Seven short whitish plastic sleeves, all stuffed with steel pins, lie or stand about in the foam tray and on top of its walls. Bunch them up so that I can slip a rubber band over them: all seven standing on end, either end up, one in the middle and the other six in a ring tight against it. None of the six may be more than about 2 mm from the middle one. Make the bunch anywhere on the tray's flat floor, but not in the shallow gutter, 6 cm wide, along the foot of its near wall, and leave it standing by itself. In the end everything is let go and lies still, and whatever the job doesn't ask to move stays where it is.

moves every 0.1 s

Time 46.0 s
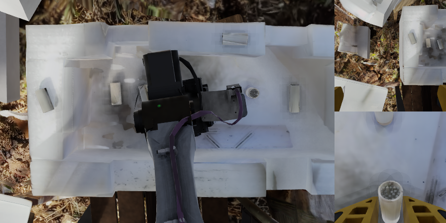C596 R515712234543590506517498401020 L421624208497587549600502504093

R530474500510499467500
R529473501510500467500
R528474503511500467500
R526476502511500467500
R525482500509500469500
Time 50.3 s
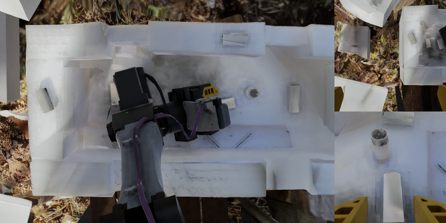C596 R522713234581555518520503402041 L421624208497587549600502504093

R497509498
R498509498
R499509498
R500509498
R500509498
R500509498
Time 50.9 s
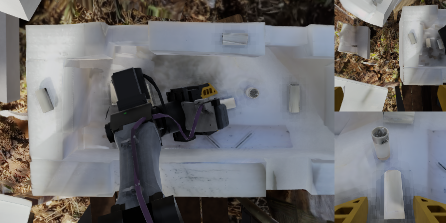C596 R521713234581555519520504402041 L421624208497587549600502504093

R500508498499500500471
R499507499499500500471
R499504500500500501484
R499503501500500501493
R499503501500500501493
R499503501500500501493
R500493500500501504490
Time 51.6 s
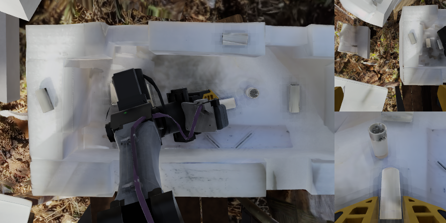C596 R521714234582555518520503402019 L421624208497587549600502504093

R501483499500503507490
R501479497499505514490
R499475496498508522490
R500473495497510526490
R501473494497510525490
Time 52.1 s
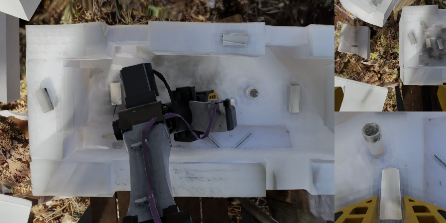C596 R521712233571569512511506401019 L421624208497587549600502504093

R500475495497509523490
R499478494497508522490
R498479496498507521490
R499478498499508521490
R499477500500508521490
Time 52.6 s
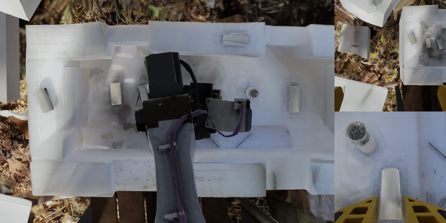C596 R521711233552586502496504400019 L421624208497587549600502504093

R499476501501508520490
R499476501502508520490
R498476501503508520490
R498476502504509520490
R498476503505509520490
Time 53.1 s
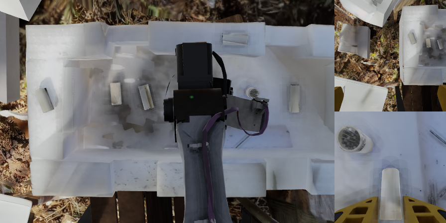C596 R521710234531595497483503402019 L421624208497587549600502504093

R498476504506509521490
R497476505507510521490
R497476507508510521490
R496476509509511522490
R496476511511512523490
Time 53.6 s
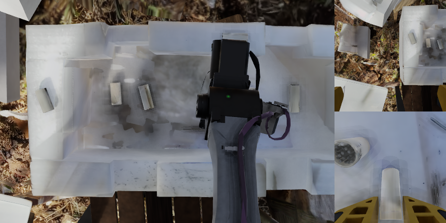C596 R521710235511599498471501404019 L421624208497587549600502504093

R496475513513513524490
R496475515514513524490
R497474518516513524490
R498474519517512522490
R499474518517512520490
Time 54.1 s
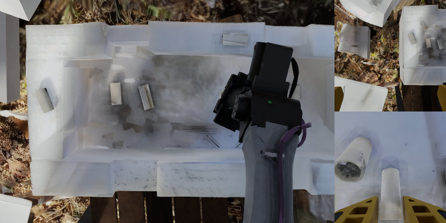C596 R523708238486599506454499411019 L421624208497587549600502504093

R498475516516511518490
R498475515516510517490
R500474515515509515490
R502473515515508514490
R503473514515508512490
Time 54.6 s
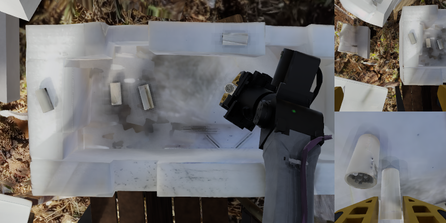C596 R524707243470593520442499418019 L421624208497587549600502504093

R503475512514507512490
R503475511514507511490
R503474513514506510490
R504478512513505509490
R505481511512505508490
